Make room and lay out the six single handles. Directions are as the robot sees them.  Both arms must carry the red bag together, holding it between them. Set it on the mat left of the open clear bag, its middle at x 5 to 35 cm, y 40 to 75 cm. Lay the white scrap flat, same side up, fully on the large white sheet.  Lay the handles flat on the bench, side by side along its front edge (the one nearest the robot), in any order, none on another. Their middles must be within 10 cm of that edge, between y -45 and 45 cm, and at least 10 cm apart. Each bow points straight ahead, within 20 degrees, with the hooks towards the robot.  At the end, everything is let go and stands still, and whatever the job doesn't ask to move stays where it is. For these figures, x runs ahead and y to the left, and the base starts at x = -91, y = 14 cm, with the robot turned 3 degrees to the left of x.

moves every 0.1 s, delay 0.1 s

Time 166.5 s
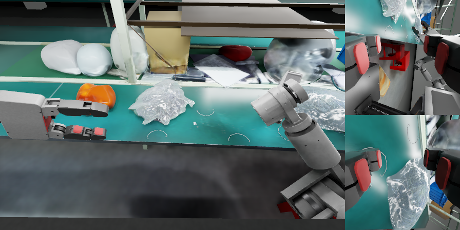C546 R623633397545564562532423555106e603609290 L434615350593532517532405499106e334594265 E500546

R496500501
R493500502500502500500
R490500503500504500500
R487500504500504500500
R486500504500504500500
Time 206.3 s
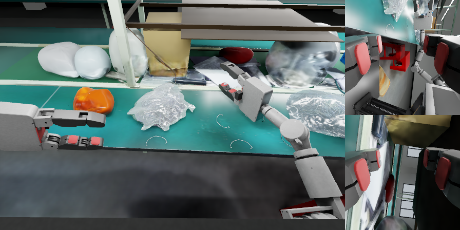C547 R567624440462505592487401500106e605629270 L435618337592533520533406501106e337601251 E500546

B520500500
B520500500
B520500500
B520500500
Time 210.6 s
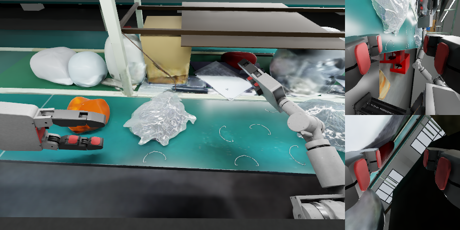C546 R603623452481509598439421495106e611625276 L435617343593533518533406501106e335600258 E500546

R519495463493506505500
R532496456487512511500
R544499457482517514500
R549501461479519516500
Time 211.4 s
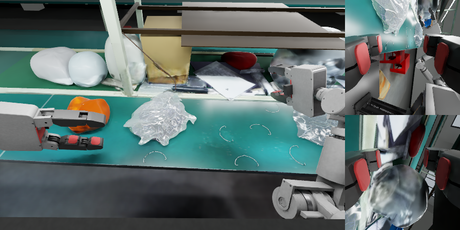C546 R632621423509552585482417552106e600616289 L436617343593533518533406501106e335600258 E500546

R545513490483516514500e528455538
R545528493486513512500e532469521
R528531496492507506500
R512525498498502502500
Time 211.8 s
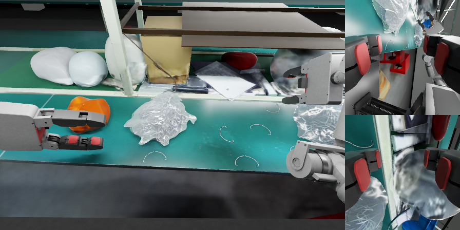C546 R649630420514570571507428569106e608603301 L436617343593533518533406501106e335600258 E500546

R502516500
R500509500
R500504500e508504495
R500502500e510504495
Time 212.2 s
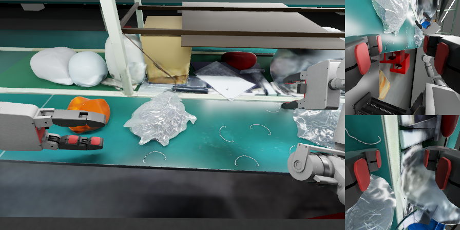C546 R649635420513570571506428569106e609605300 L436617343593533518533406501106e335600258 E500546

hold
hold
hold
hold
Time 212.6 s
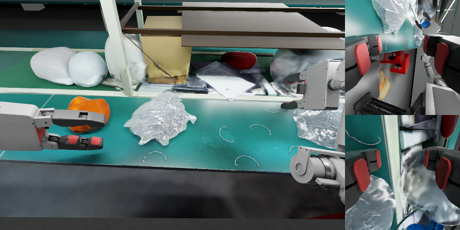C546 R649636420513570571507428569106e611606299 L436617343593533518533406501106e335600258 E500546

R500501500
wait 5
R499500500
R497500500
R495500500
R492501500
R490501500
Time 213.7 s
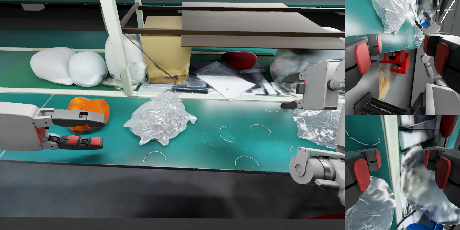C546 R648636420513569571506428569106e611606298 L436617343593533518533406501106e335600258 E500546

R489502500500499500500e504503497
R491503500500496500500e510503496
R493504501500495500500
R494502501500495500500
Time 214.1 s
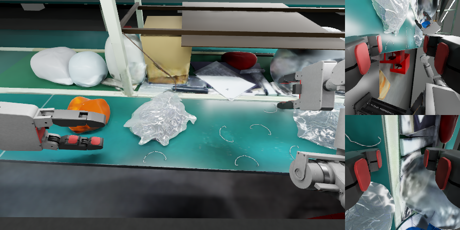C546 R644636420510569572504428569106e612607297 L436617343593533518533406501106e335600258 E500546

R493500501500494500500
R493500501500494500500
R493501501500495500500
R493501501500495500500e513498498
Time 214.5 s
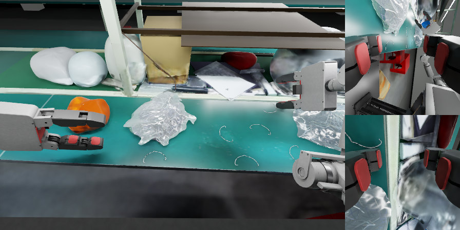C546 R642636421505568573497427569106e614607297 L436617343593533518533406501106e335600258 E500546

R492501501500494501500e514498498
R492501501499494501500
R492499501499495500500
R492499501500495500500
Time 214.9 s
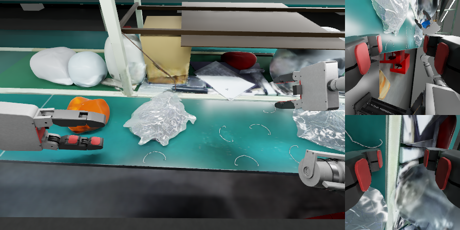C546 R639636421499569572492428569106e618606297 L436617343593533518533406501106e335600258 E500546

R492500501500494500500
R492500501500494500500e512498498
R492500501500495501500e512498497
R492502500500495501500
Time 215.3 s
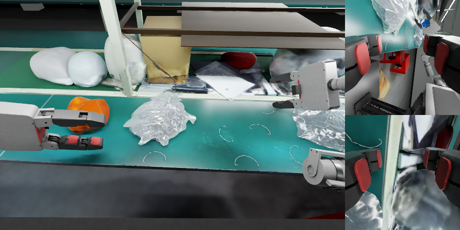C546 R636636422493569572486428568106e621605297 L436617343593533518533406501106e335600258 E500546

R492502500500495500500
R492500500500494500500
R491500501500494500500
R492500501500495500500
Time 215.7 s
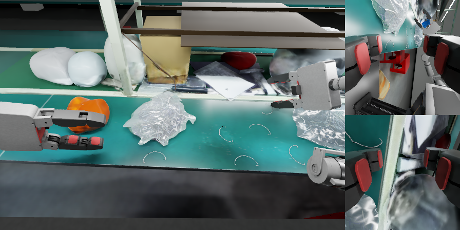C546 R633636422488569572480428566106e624604296 L436617343593533518533406501106e335600258 E500546

R492500500500495501500e511496498
R492502500500495501500e512496497
R492504500500494500500
R492502500500494500500
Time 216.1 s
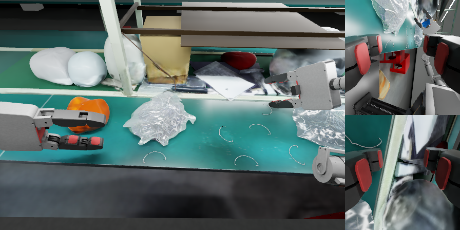C546 R630636422482568571476427564106e627603296 L436617343593533518533406501106e335600258 E500546

R491500499500494500500
R492499499499495500500
R492500499499495501500
R491499499500495501500e510494499
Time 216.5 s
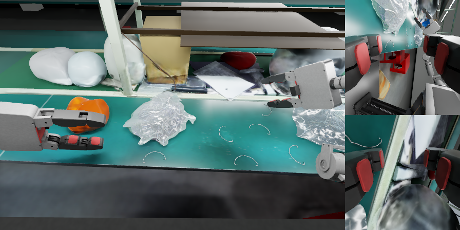C546 R627637422476569569470428562106e629601297 L436617343593533518533406501106e335600258 E500546

R491499499500495500500e511494498
R491501499500494500500
R492500499500494501500
R492500499500495501500
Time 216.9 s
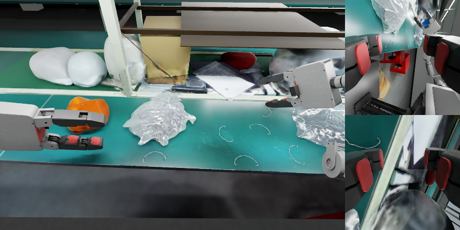C546 R624637422471568567465427559106e632598297 L436617343593533518533406501106e335600258 E500546

R492500499499495500500
R492499498499494500500
R491498498500494501500
R492500498500495501500e508494499
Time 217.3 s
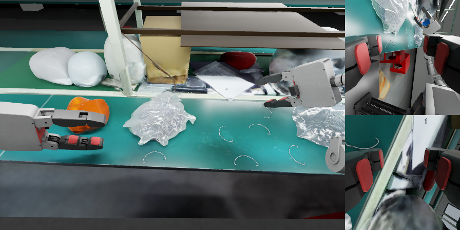C546 R621636422465569564460428556106e633595298 L436617343593533518533406501106e335600258 E500546

R492501498500495500500e508493499
R493500498500495500500
R492499497500495500500
R495500498500497500500
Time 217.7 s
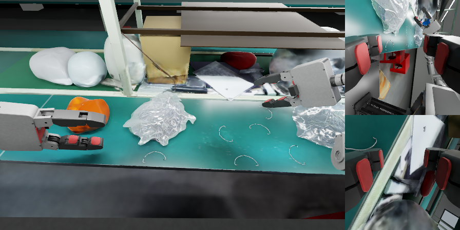C546 R618636421461568561456427553106e635592299 L436617343593533518533406501106e335600258 E500546

R495500498499497500500
R494500498499496500500
R495499499500496501500e506493500
R495501498500497501500e507495498
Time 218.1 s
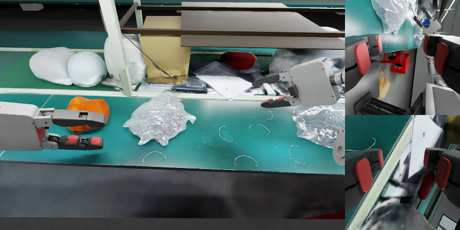C546 R616636420458569559454428551106e636590299 L436617343593533518533406501106e335600258 E500546

R495502498500497500500
R495500498500497500500
R496499498
R496499498499498500500
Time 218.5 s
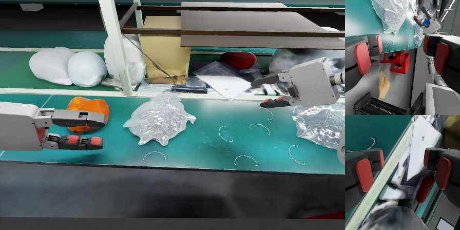C546 R614636420456568558452427549106e638587299 L436617343593533518533406501106e335600258 E500546

R496500498499497500500e513492494
R496500499
R497499499500497501500
R497500499
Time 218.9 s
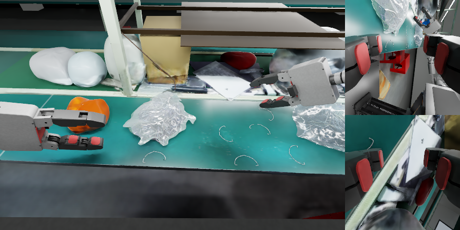C546 R613636419454569556451428548106e642585297 L435618343593533518533406500106e335600258 E500546

R496509496498497500500e503491498 L500497500
R496504497499497500500e504492497 L500497500
R495508496498496499500e503482498
R496501498499497500500
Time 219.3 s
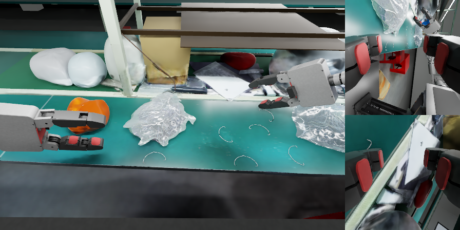C547 R613636419452568555449427546106e644582298 L436617343593533519533406500106e337599257 E500546

R496503498498497500500e500485499 L500495500e503489500
R498497500 L501496499
R497495500499498501500
R498495500e498488500 Le505492500
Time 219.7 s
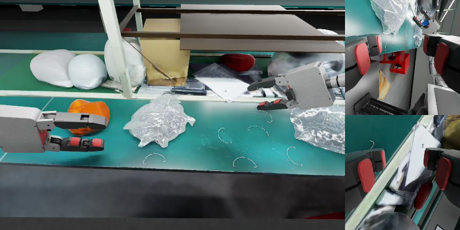C546 R610640413451569554448428545104e641581292 L433619338593533518533406500106e334599252 E500546

R498494501
R499498501
R499497501e500502499
R500500500 L500504500
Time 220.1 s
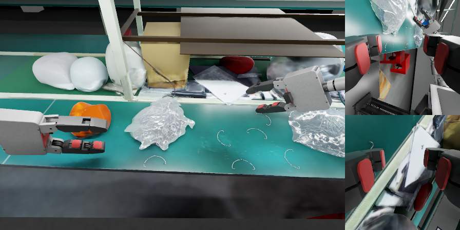C546 R612646417450569552447428545104e644583297 L437624340592533519533406501106e339602253 E500546

R500500500 L501504500
R501497500 L500504500
R502498499 L500503500
R501495500 L500503500
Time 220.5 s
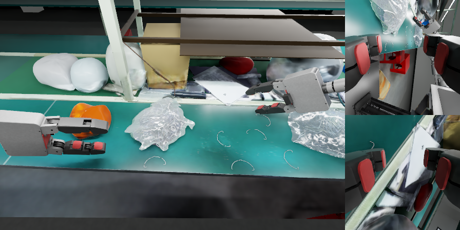C546 R612647417449569552447428544103e644583297 L437626340592533519533406501106e340603253 E500546

R500493501
R500494502
R500495502
R500495502
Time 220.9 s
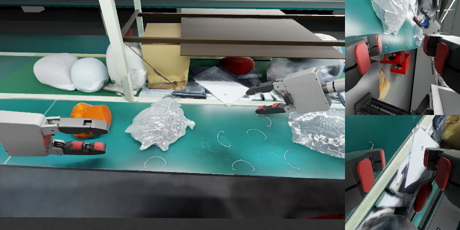C546 R612647416449569552447428544105e645583296 L437626340592533519533406501106e340603253 E500546

R500495502
R500495502
R500496502
R500496502
R500495502
R500495501
R500496501
R501493503
R501490503
R503475500
R505462496
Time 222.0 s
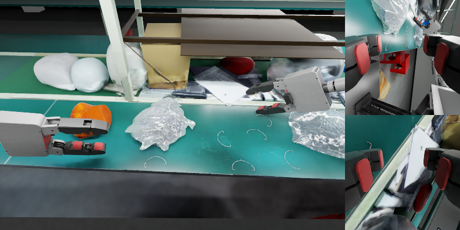C546 R612645415449570551447428546106e646583295 L437627340592533520533406501106e340603252 E500546

R513465482497507511500 L500498500
R519475468493513523500
R524485455492515526500 L500503499
R529489450492516525500 L500505499
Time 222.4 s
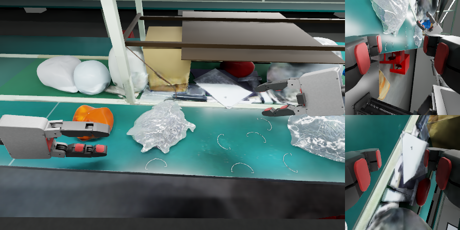C546 R619637401442559556475422557106e652588281 L435629340593533518533406501106e338603254 E500546

R525489455493515525500 L500504500
R522492459493514524500 L500502500
R515493470493515524500
R511496479492516525500
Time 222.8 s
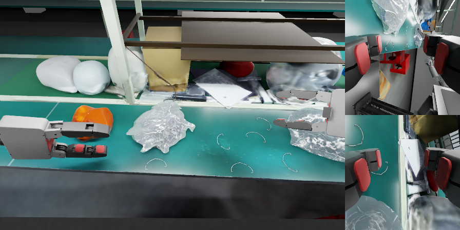C546 R628632384437543564517427566106e659600260 L435630340593533518533406500106e338604254 E500546

R509497482492516526500
R509497482493515526500
R509497481493515526500
R509497481492516526500
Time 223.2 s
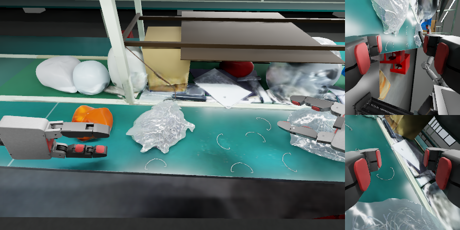C546 R632631377439526575557448564106e657610241 L435630340593533518533406500106e338604254 E500546

R510496480492516527500
R510496480492516527500e474522454
R510497479492516526500e471519454
R510497479493516526500
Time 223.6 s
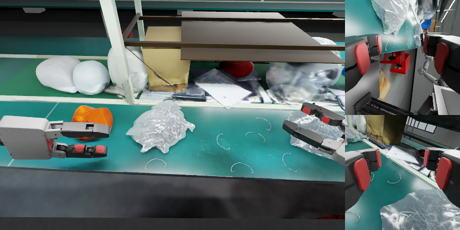C546 R636628369451513586584482551106e649618223 L435630340593533518533406500106e338604254 E500546

R507498484495511519500
R505499490496507512500
R502500496498503505500
hold
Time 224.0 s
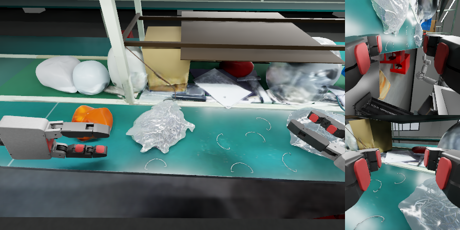C546 R638628364459509591591502541106e641621211 L435630340593533518533406500106e338604253 E500546

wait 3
B496503500
B493506500
B489510500
B486512500
B485513500
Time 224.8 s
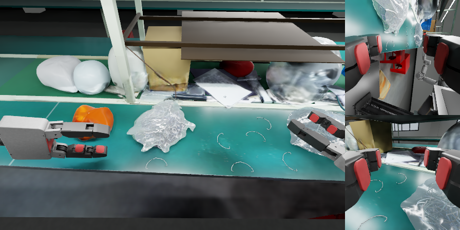C546 R639630364459509591591502541106e643623211 L436632338593533519533406501106e340606251 E500546

B484514500
B484514500
B484514500
B484513500
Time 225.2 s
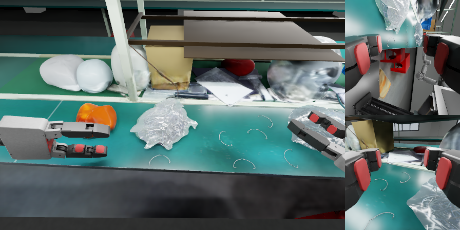C547 R635629365457509590590502543106e641622212 L433632337592533520533406501106e337605248 E500546

B485513500
B485513500
B485513500
B485514500
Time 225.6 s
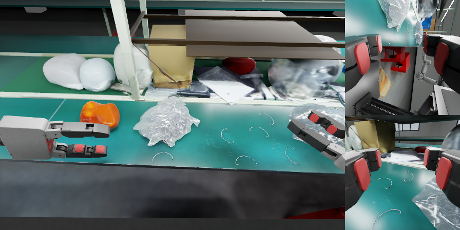C546 R638629363459509591591502541106e642622210 L435631338593533518533406501106e339605251 E500546

B484514500
B484514500
B484514500
B484513500
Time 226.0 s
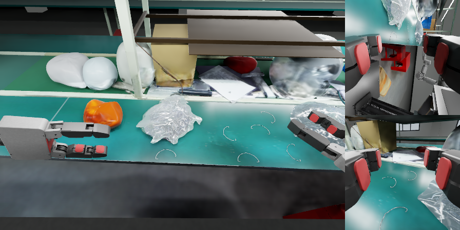C546 R638627363460509591591502540106e641620209 L435629339593533518533406500106e338603253 E500546

B485513500
B485513500
B485513500
B485514500
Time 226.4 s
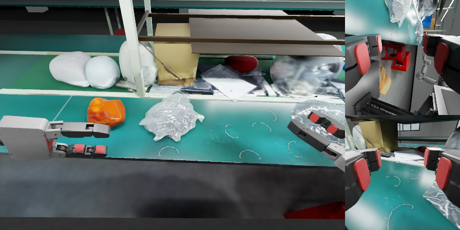C545 R633626372458509590591502542106e638619219 L431628345592533519533406501106e335602257 E500546

B485514500
B484514500
B484513500
B484513500
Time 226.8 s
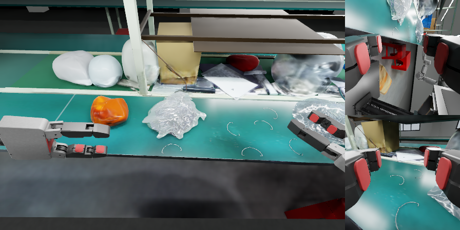C546 R637630366459509591591502541106e641623212 L434632341593533518533406500106e338606254 E500546

B484513500
B485513500
B485514500
B485514500
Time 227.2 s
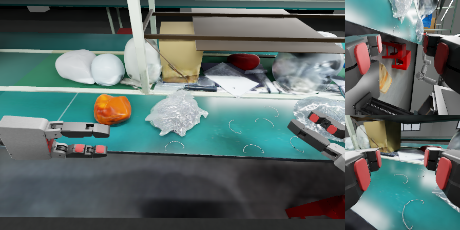C546 R634630367459509591591502542106e638623213 L431632341593533519533406501106e335606253 E500546

B485514500
B485513500
B488510500
B492507500
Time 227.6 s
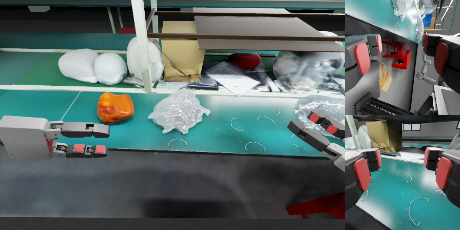C546 R642623369457509590590502543106e649616216 L440625338592533520533406501106e345599250 E500546

B496504500
hold
hold
hold
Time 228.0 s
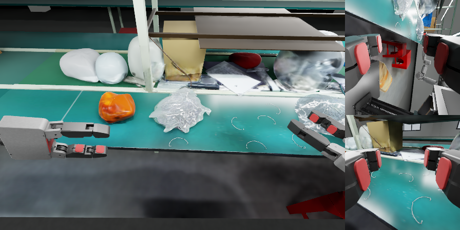C547 R638633365458509590591502542106e643628211 L435636338592533519533406501106e340611250 E500546

R501506500e500507500 L500507500e500506502
R501513500e500514500 L500514500e500513502
R500518500e500518500 L500518500e500518502
R499518500e500518499 L500518500e501518502
R500518500e500518500 L500518500e500518502
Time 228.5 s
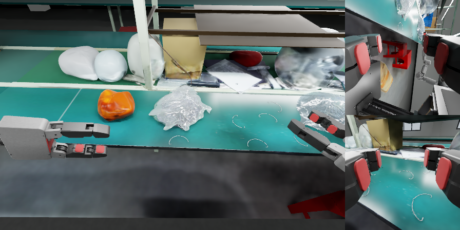C545 R637633370458509590591502542106e642627216 L434636343592533519533406501106e339610255 E500546

R500519500e500518500 L500518500e500518502
R500519500e500518500 L500518500e500518502
R500518500e500518500 L500518500e500517502
R500518500e500519500 L500518500e500518502
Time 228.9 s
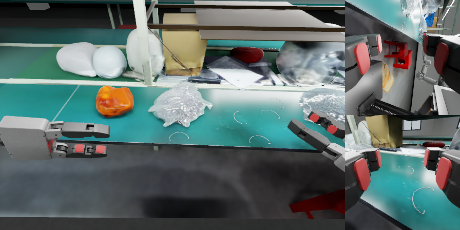C546 R636634369458509591591502542106e640628216 L433637343593533519533406501106e337611256 E500546

R500518500e500519500 L500519500e500518502
R500512500e500512500 L500513500e500512502
R500506500e500506500 L500506500e500505502
R500503500e500503499 L500503500e499502502
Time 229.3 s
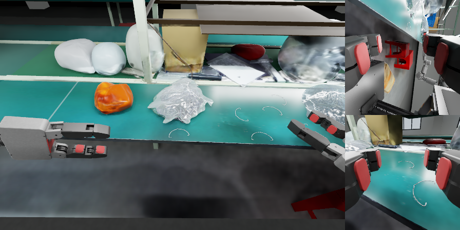C546 R641625367458509590591502542106e646619214 L438628340592533519533406501106e343602252 E500546

R500503500e500504499 L500503500e499503502
R500503500e500505499 L500503500e499504502
R500503500e501505499 L500503500e499504502
R500503500e501506498 L500503500e498504502
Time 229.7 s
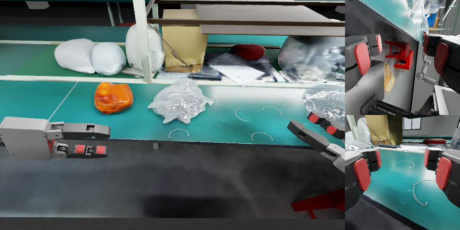C546 R641626367458509590591502542106e646619214 L438629340592533519533406501106e343603252 E500546

R500503500e502507498 L500503500e497505502
R499504500e501505498 L500504500e499504502
R500503500e500504499 L500503500e499503502
R500503500e500505499 L500503500e499503502
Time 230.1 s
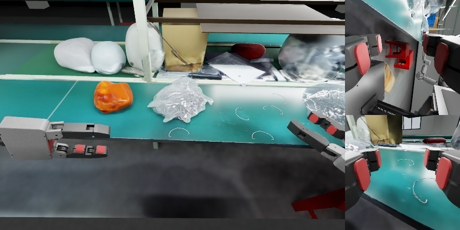C546 R641626367458509590591502542106e646619214 L438629340592533519533406501106e343602252 E500546

R500503500e501505499 L500503500e499504502
R500503500e501505498 L500503500e498504502
R500503500e502506498 L500503500e498504502
R500503500e502507498 L500503500e497505502
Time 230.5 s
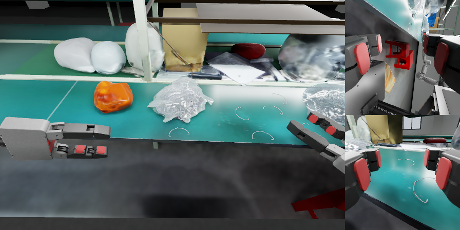C546 R641627367458509590591502542106e646619214 L439630340593533519533406501106e343603252 E500546

R500504500e501506499 L499504501e499504502
R500502500e500504499 L499503500e499503502
R500503500e501504499 L500503500e499504502
R500503500e501505499 L500503500e499504502
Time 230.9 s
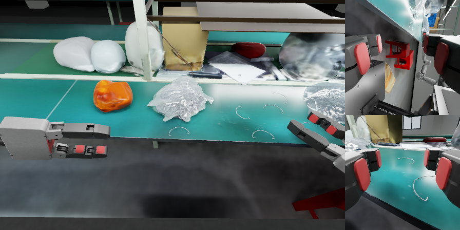C546 R637628366458509590591502542106e641621213 L434631340593533519533406501106e339604252 E500546

Re501505499 L500502500e498503502
Re502504498 Le498503502
Re502504498 Le497502502
Re502504498 Le497502502
Re502504498 Le498502502
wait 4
R505504498
R510507495501499500500
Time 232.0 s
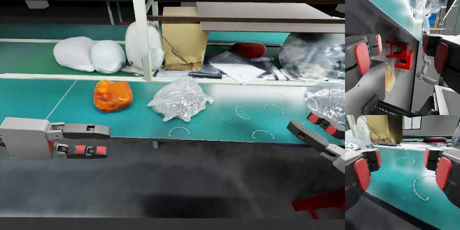C546 R638629366458509590591502542106e641621214 L434631340593533519533406501106e339604252 E500546

R517511491503498501500
R522514488503498501500
R517510491502498501500
R510505495
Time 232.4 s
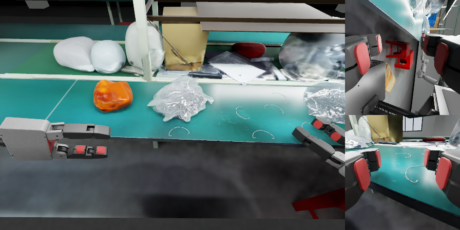C546 R645635362456506590590502544106e643621218 L434631340593533519533406501106e339604252 E500546

R504502498
hold
hold
hold
